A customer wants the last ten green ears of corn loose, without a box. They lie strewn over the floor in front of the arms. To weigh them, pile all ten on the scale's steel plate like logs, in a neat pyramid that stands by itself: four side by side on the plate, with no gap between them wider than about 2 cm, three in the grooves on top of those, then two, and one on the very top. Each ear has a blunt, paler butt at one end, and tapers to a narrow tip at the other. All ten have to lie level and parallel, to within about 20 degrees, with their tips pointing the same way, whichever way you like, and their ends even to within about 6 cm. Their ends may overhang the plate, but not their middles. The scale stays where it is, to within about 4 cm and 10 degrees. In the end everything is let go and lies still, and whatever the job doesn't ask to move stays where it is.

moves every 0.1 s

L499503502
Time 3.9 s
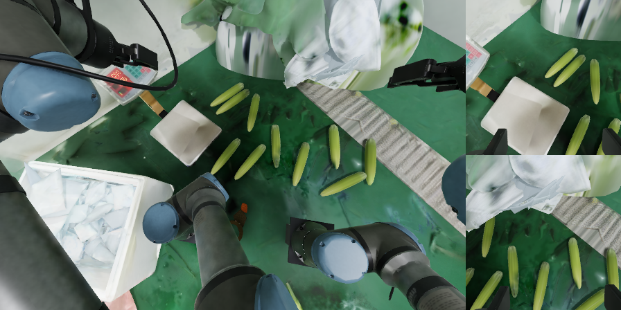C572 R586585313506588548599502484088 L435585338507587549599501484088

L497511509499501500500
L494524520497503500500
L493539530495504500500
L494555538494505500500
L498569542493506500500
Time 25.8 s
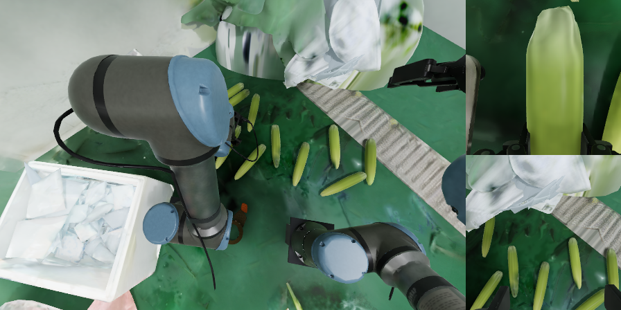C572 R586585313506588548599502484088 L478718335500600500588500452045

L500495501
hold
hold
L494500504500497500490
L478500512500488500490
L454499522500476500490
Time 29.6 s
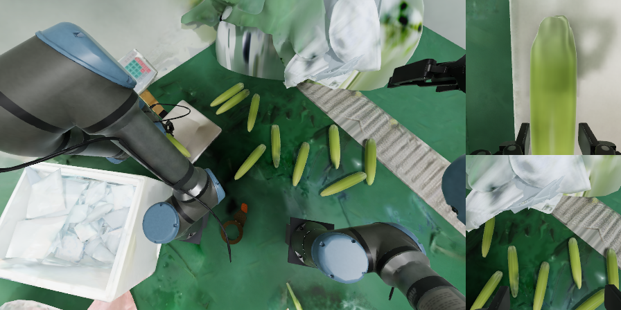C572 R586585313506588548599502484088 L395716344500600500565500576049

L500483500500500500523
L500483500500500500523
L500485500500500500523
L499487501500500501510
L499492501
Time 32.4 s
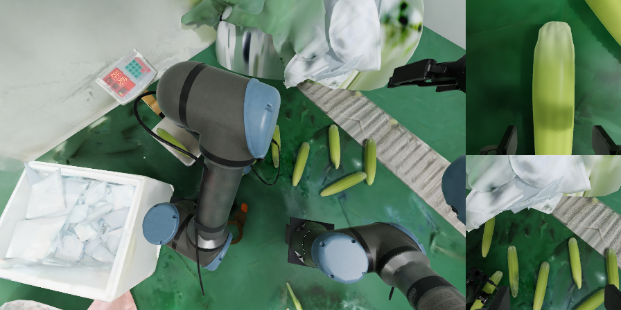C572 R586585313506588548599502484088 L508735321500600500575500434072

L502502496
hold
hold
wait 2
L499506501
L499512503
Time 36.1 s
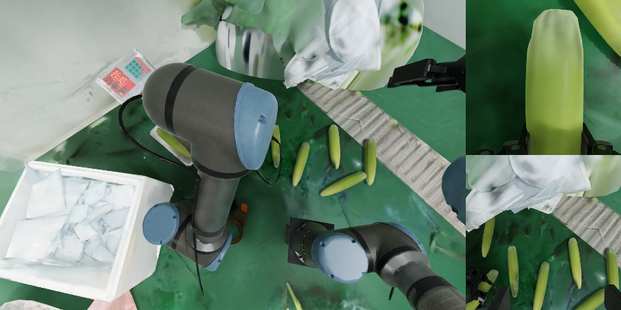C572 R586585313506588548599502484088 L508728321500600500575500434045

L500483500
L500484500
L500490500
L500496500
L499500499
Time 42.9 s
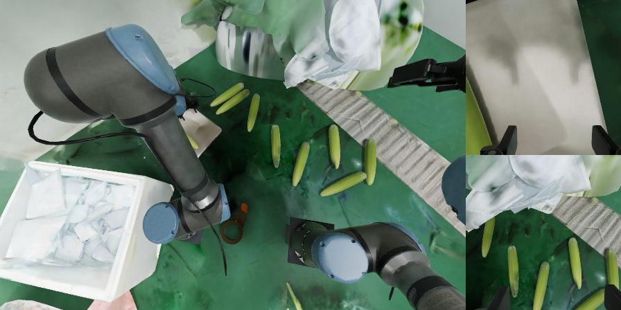C572 R586585313506588548599502484088 L433716384500600500589500546072

L626532573499538500500
L642535559500539500500
L596524533500525500500
L597525521500524500500
L603527512499524500500
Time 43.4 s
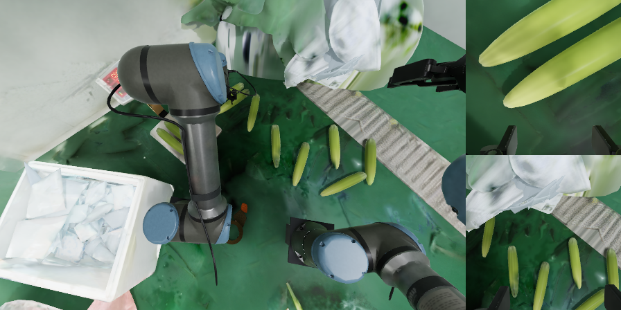C572 R586585313506588548599502484088 L478726401500600500600500505072

L633533510500530500500
L604527498499523500500
L566518495500515500500
L530510496500507500500
L507504498
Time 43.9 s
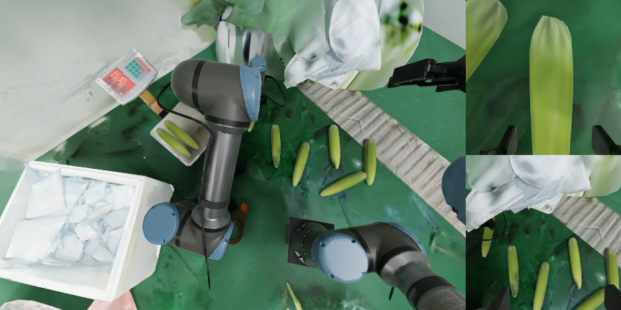C572 R586585313506588548599502484088 L514735401500600500597500478072

hold
hold
hold
hold
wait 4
L500506502
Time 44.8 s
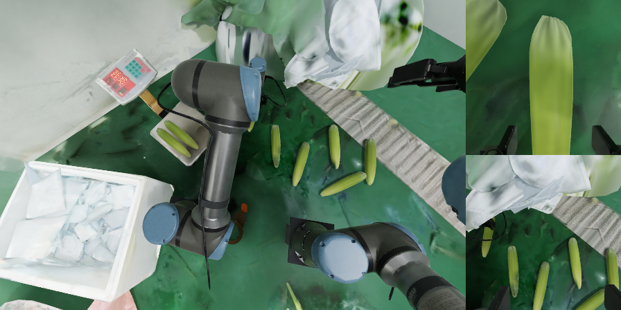C572 R586585313506588548599502484088 L514736401500600500597500477072

L499511503
L499511503
L499511502
L500513501
L500516500
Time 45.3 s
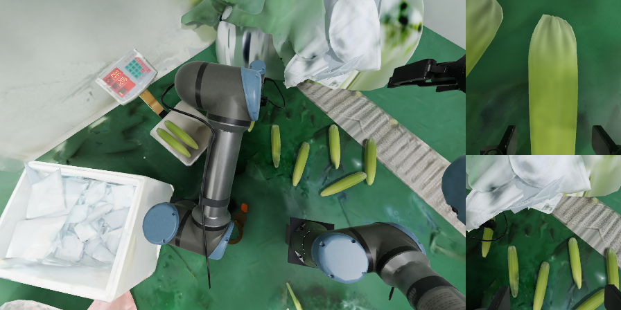C572 R586585313506588548599502484088 L514741402500600500597500477072

L500516500
L500516500
L500513500
L500510500
L500508500
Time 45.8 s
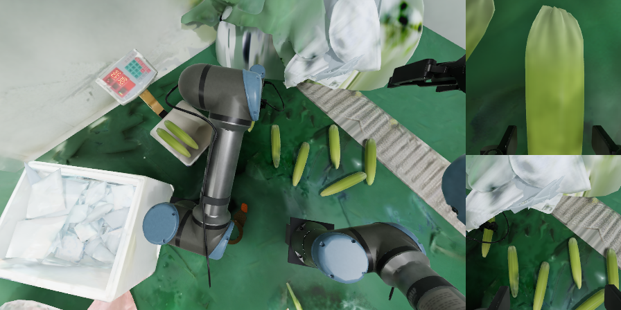C572 R586585313506588548599502484088 L514747402500600500597500477072

L500505500500500500492
L500501500500500500492
L500498500500500500484
L500497500500500500492
L500495500500500500460
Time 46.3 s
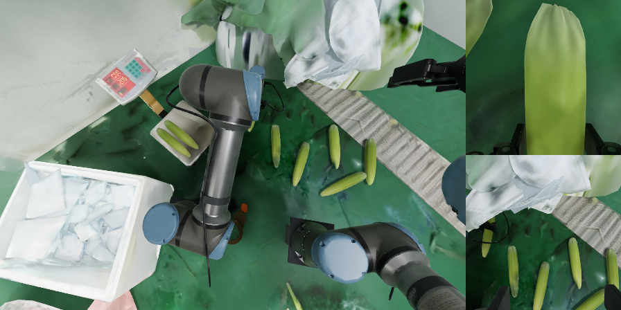C572 R586585313506588548599502484088 L514748402500600500597500477057

L500494500500500500466
L500494500500500500466
L500494500500500500475
L500489500500500500477
L500484500500500500477
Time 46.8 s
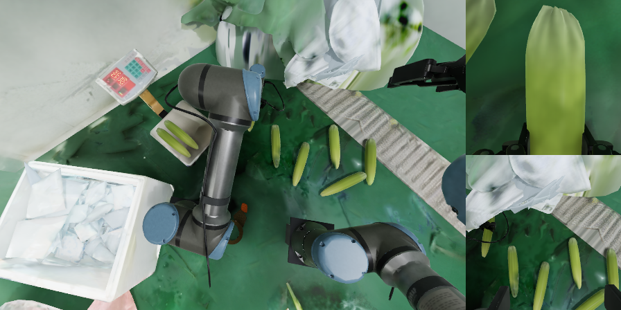C572 R586585313506588548599502484088 L514745402500600500597500477045

L500481500500500500477
L500481500
L500482500
L500481500
L500481500
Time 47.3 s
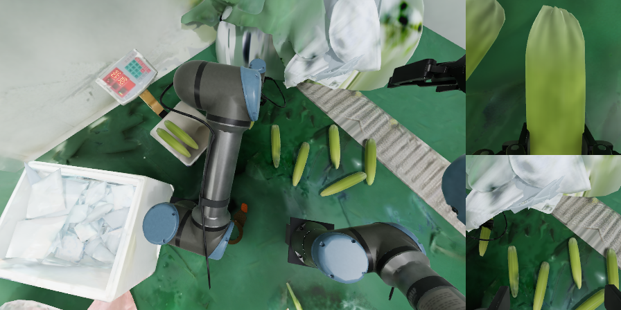C572 R586585313506588548599502484088 L514738402500600500597500477045

L500481500
L500482500
L500481500
L500482500
L500487500
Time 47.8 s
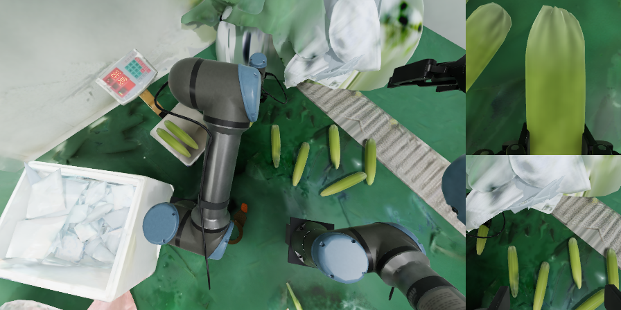C572 R586585313506588548599502484088 L514730402500600500597500477045

L500494500
L500498499
hold
hold
L500498501
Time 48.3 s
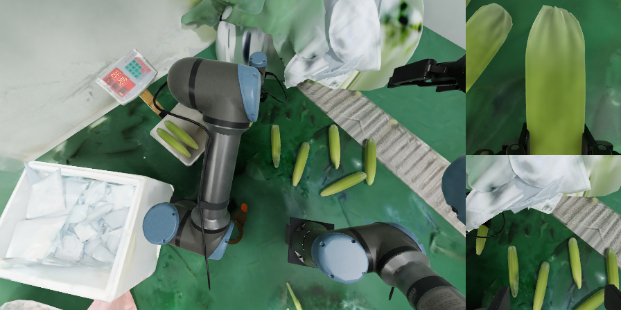C572 R586585313506588548599502484088 L514730402500600500597500477045

hold
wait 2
L486497501500497500490
L450491502500487500490
L400482499500474500490
L358475489500461500490
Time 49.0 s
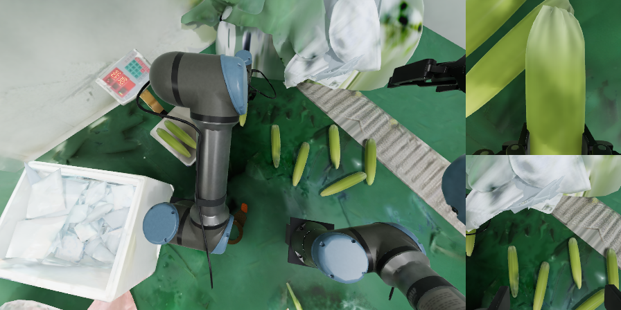C572 R586585313506588548599502484088 L491725402500600500600500498045

L399482489500472500490
L392481475500468500490
L382479457500463500490
L394482458500467500490
L412484452500469500490
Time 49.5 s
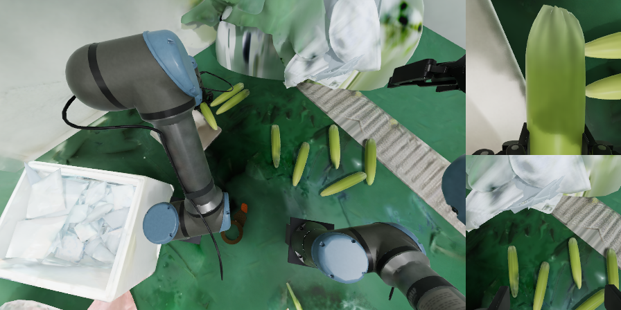C572 R586585313506588548599502484088 L441716388500600500588500548045

L421487445500469500490
L410484430500463500490
L448490453501477500490
L478496478500489500490
L495500494
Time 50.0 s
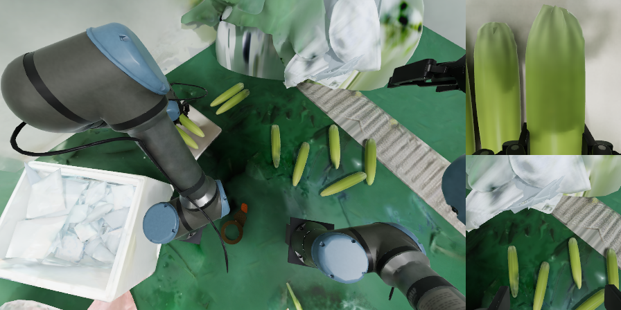C572 R586585313506588548599502484088 L415712368500600500565500576045

hold
hold
hold
L500507500
L500513500
L500518500
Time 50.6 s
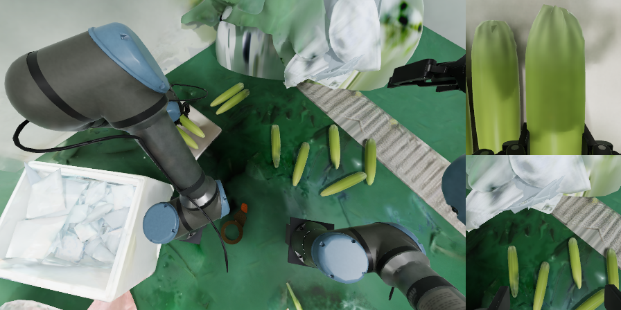C572 R586585313506588548599502484088 L415714368500600500565500576045

L500517500
L500517499
L500516499
L500514499
L500511499
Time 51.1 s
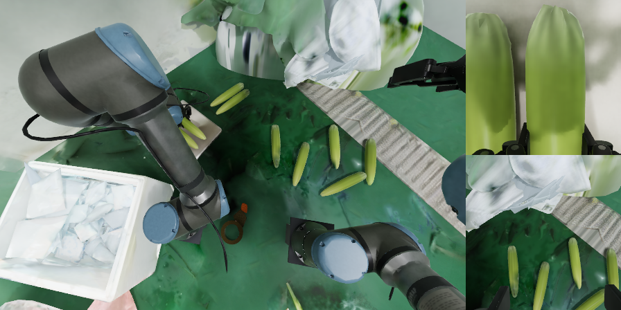C572 R586585313506588548599502484088 L415721368500600500565500576045

L500507500
L500505500
L500503500500500500514
L499502500500500500506
L500501500500500500506
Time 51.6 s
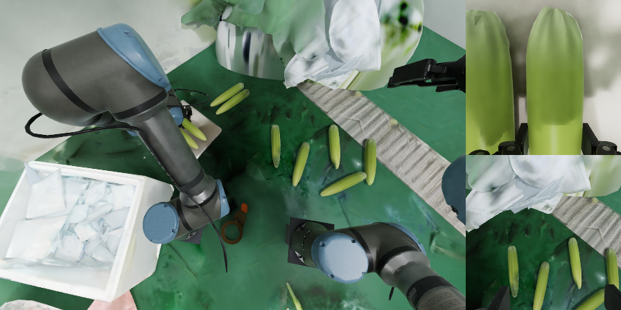C572 R586585313506588548599502484088 L415722368500600500565500576052

hold
L500495500
L500489500
L500484500
L500483500
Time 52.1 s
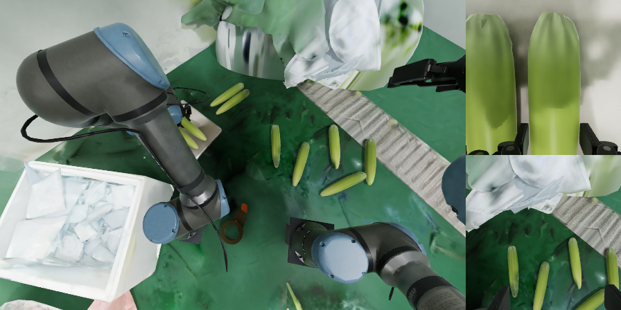C572 R586585313506588548599502484088 L415718368500600500565500576051

L500483500
L500483500
L500483500500500500509
L500483500500500500509
L500485500501500500509
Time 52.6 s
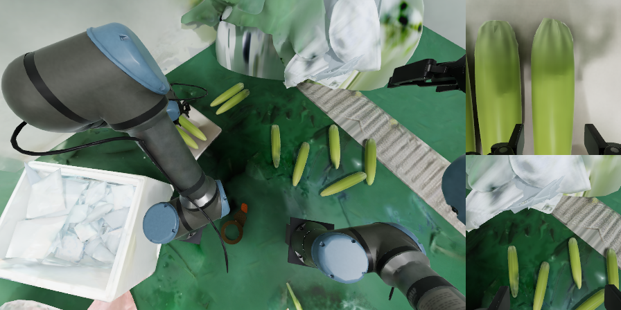C572 R586585313506588548599502484088 L416711368500600500565500576060

L499487500
L500493500
L500497500
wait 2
L501500502500502500500
L503501507500506500500
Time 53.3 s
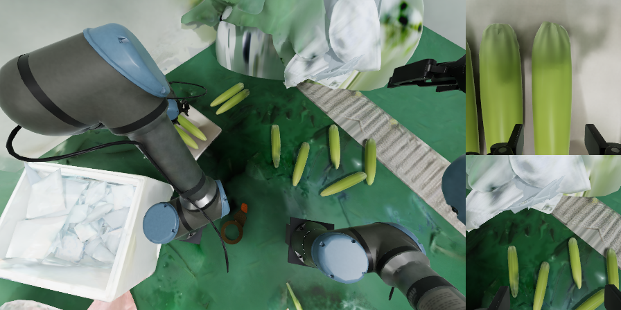C572 R586585313506588548599502484088 L416709369500600500566500575061

L508504515500511500500
L513507522500517500500
L518509529500523500500
L523511534500528500500
L528513538499531500500
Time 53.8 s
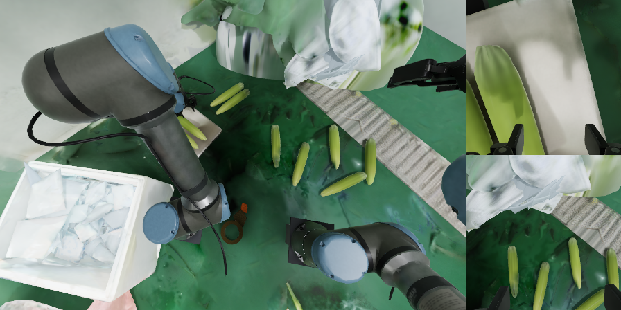C572 R586585313506588548599502484088 L423712381500600501586500551061

L534516540499534500500
L539517542500537500500
L544520542500539500500
L548521541500540500500
L551522538500540500500
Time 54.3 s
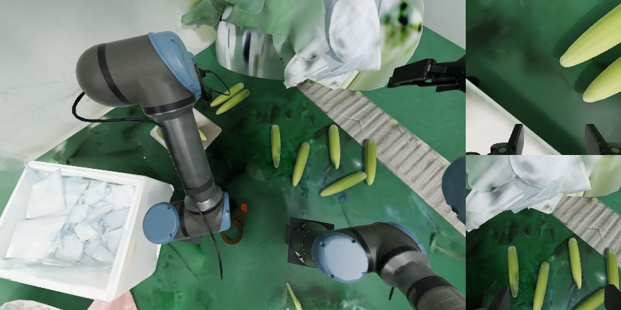C572 R586585313506588548599502484088 L442720399500600501600500494061

L554523535500540500500
L555523532500539500500
L554523528499537501500
L551521523499534501500
L548520518499531501500
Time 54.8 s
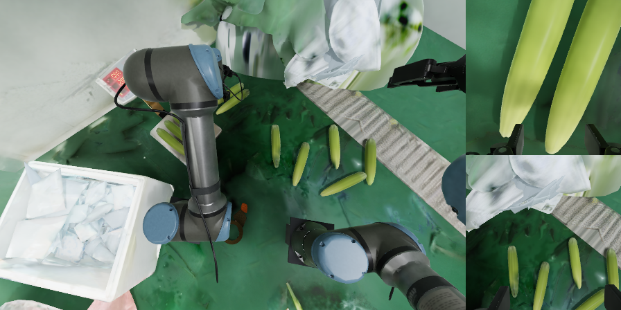C572 R586585313506588548599502484088 L466730412500600500580500440061

L542518514500526500500
L535516510500522500500
L526512507500516500500
L517507504499510500500
L507504501499504500500
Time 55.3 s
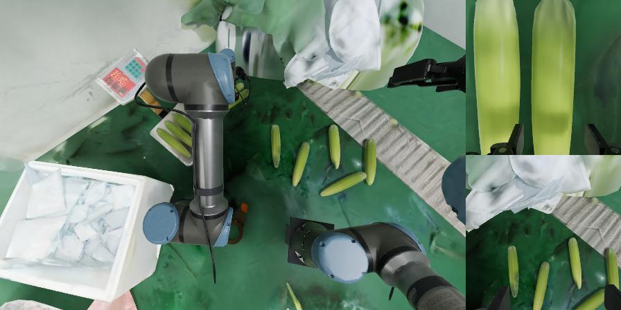C572 R586585313506588548599502484088 L479735416500600500560500420061

L502502500
hold
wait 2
L500506499
L501511499500502500500
L501515499
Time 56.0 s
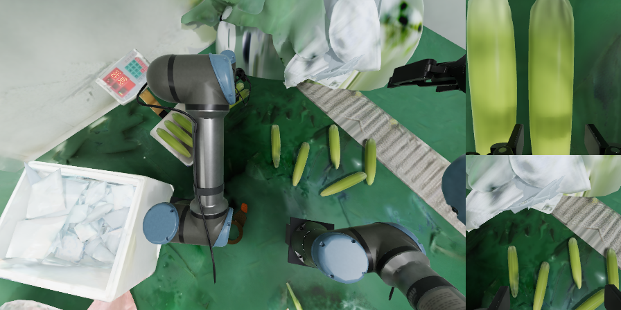C572 R586585313506588548599502484088 L480737416500600500559500419061

L501516500
L500515500
L500514500
L500512500
L500512500
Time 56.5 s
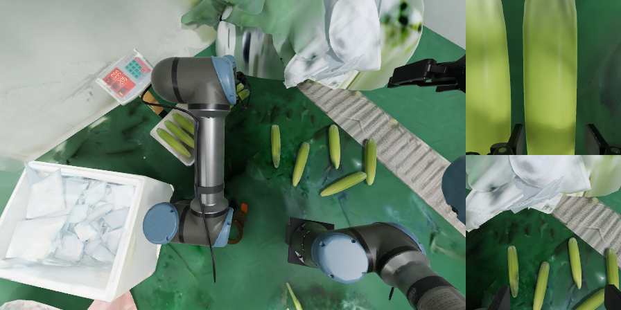C572 R586585313506588548599502484088 L480744416500600500559500419061

L500512501
L500511500
L500510501
L500505500
hold
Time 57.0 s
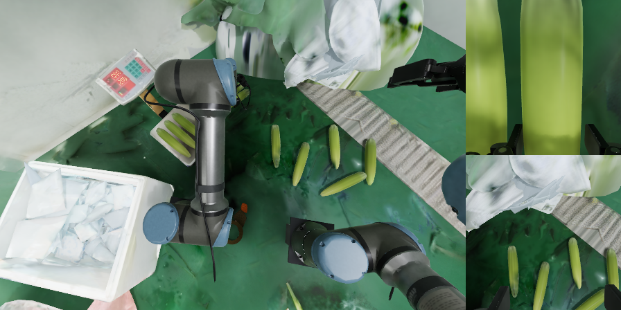C572 R586585313506588548599502484088 L480748416500600500559500419061

L500498500
L500497500
L500496500500500500462
L500495500500500500462
L500494500500500500462
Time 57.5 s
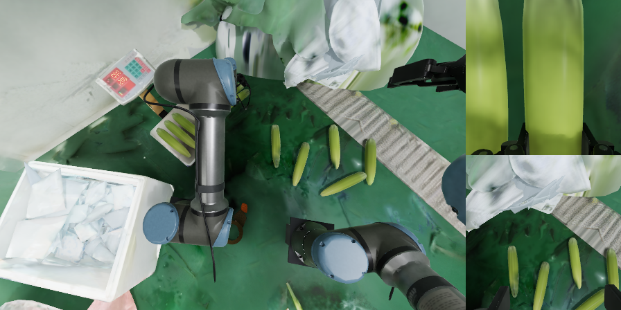C572 R586585313506588548599502484088 L480747416500600499559500419047

L500494500500500500476
L500489500500500500475
L500485500500500500476
L500481500
L500481501
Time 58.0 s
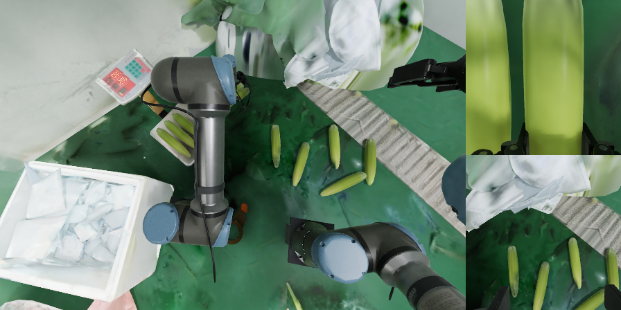C572 R586585313506588548599502484088 L480742416500600499559499419047

L500481501
L500482501
L500482500
L500482500
L500481500
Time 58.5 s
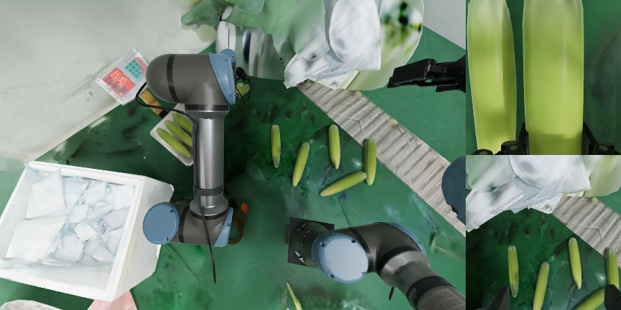C572 R586585313506588548599502484088 L480735416500600499559499419047

L500481500
L500481500
L500482500
L500481501
L500481501
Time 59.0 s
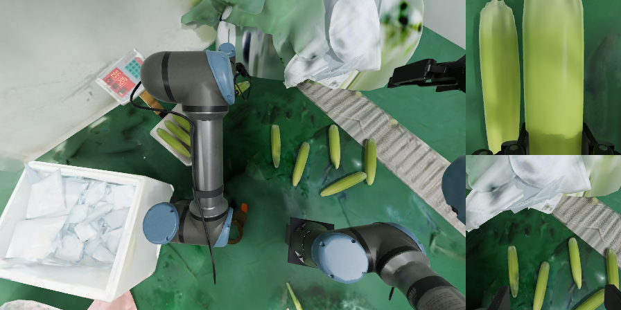C572 R586585313506588548599502484088 L480727416500600499559499419047

L500482501
L500488500
L500494500
L500498500
L500498500
L500498500
L500498501
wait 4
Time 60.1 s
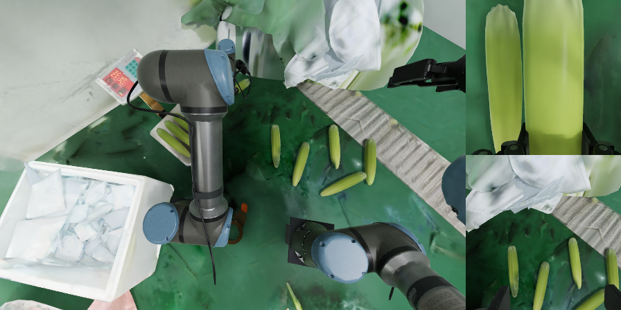C572 R586585313506588548599502484088 L480723416500600499559500419047

L498499499501498500490
L494498497501495500490
L487497495500489500490
L480496492500484500490
L474495489500479500490
L470494485500475500490
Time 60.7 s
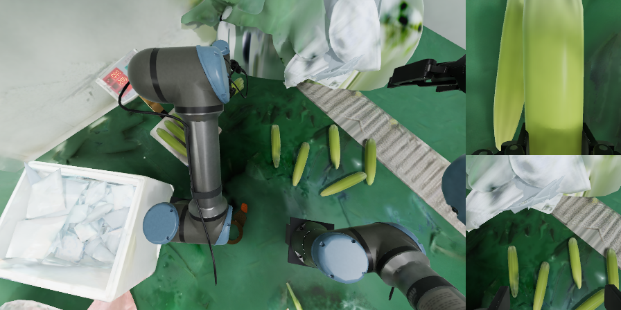C572 R586585313506588548599502484088 L472721413500600500575500433047

L466492484500470499490
L464492480500467499490
L462492477501465500490
L461492474500464500490
L461491472500462500490
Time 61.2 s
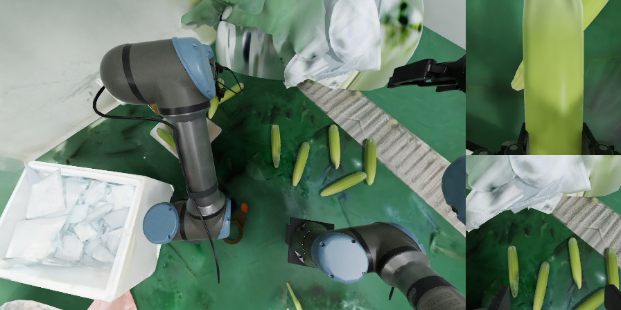C572 R586585313506588548599502484088 L456718403500600500598500480047

L462491470500461500490
L464492469500461500490
L465492468500462500490
L468493468500463500490
L472493469500465500490
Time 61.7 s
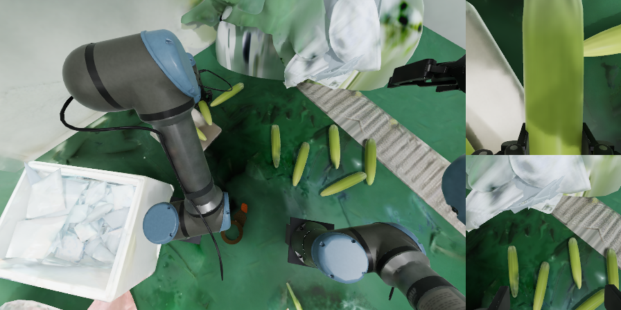C572 R586585313506588548599502484088 L440714389500600500592500539047

L476495471500468500490
L479495473500472500490
L482496475500476500490
L486497480500480500490
L490498485500484500490
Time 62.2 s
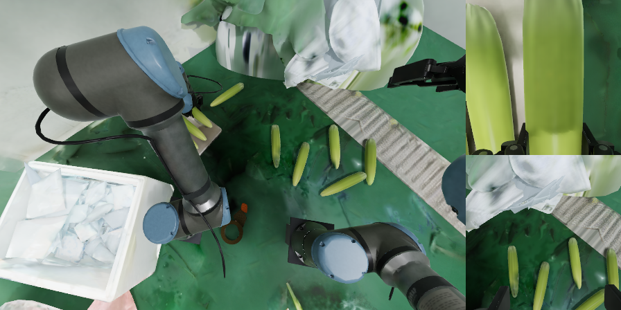C572 R586585313506588548599502484088 L432712378500600500569500572047

L494499491500490500490
L497500496500496500490
hold
hold
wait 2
L500507500
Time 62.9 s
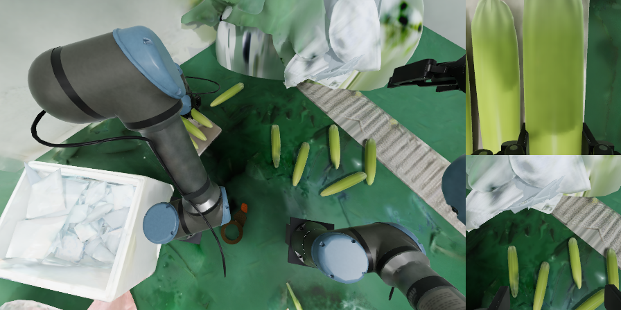C572 R586585313506588548599502484088 L431712377500600500565500576047

L500513500
L500517500
L501517500
L501517499
L501516500
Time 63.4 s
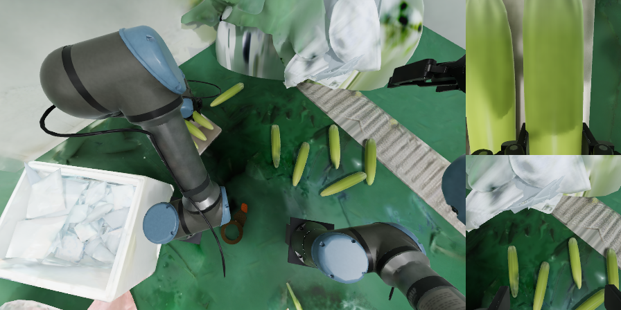C572 R586585313506588548599502484088 L431719377500600500565500576047

L500513500
L500511500
L500506500
L500504500
L500502500500500500514
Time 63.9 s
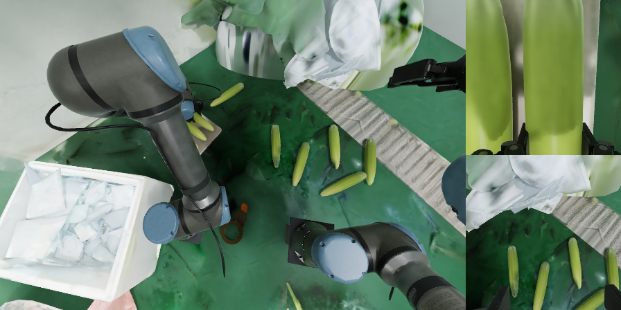C572 R586585313506588548599502484088 L431722377500600500565500576047

L500502500500500500505
L500501500500500500505
hold
L500495499
L500489499
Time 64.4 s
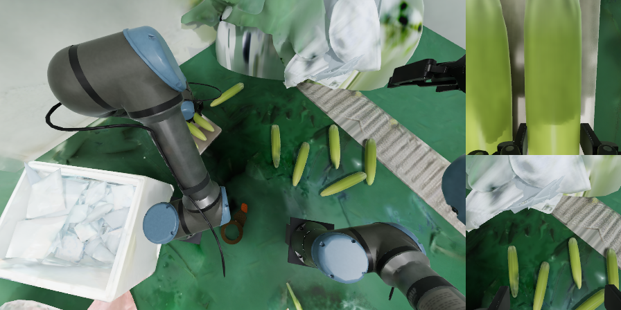C572 R586585313506588548599502484088 L431722377500600500565500576052

L500483499
L500483500
L500483500
L500483500
L500482500500500500520
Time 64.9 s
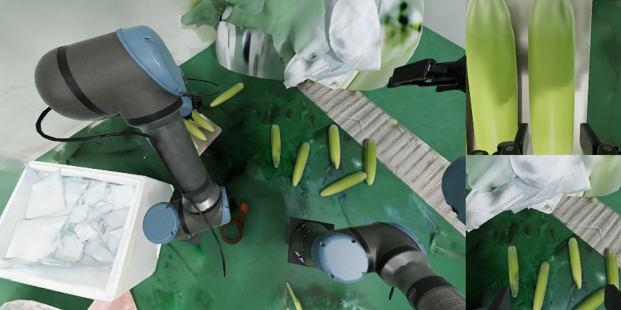C572 R586585313506588548599502484088 L431714377500600500565500576052

L500483500500500500520
L500485500500500500520
L500487500500500500508
L500492500
L500496500
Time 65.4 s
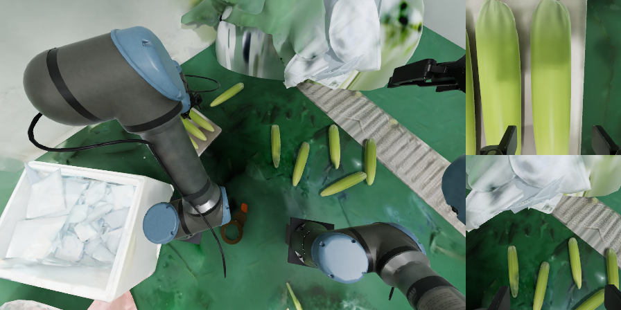C572 R586585313506588548599502484088 L431709377500600500565500576072

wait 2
L500500502
L502501508500505500500
L504503515500510500500
L508506523500517500500
L511509529500521500500
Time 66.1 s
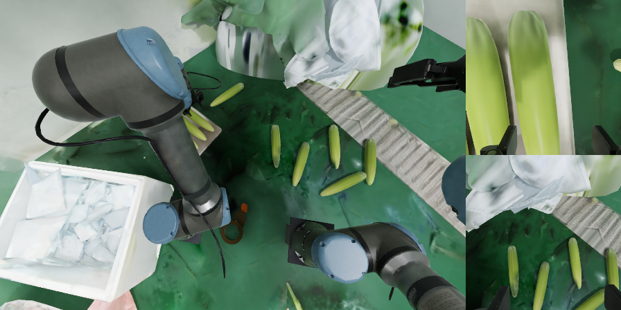C572 R586585313506588548599502484088 L432710383500600500575500566072

L514511535500526500500
L517513539500530500500
L521515543500533500500
L525517545500535500500
L528519546500537500500
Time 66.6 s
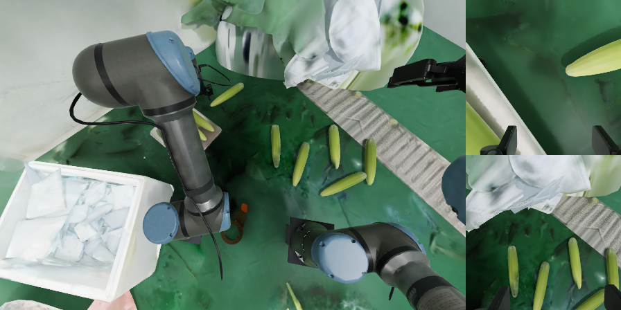C572 R586585313506588548599502484088 L442715402500600501597499523072

L530520545500538500500
L533521544500539500500
L536522542500539501500
L537523539499538501500
L538523535499537501500
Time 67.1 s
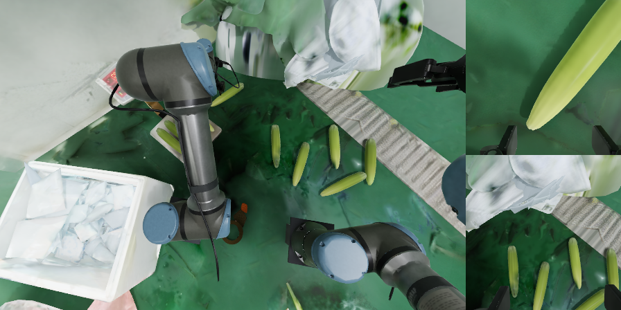C572 R586585313506588548599502484088 L457724421500600501593500463072

L536523531499535500500
L535522526500532500500
L532520522500529500500
L530518517500525500500
L524515513499521500500
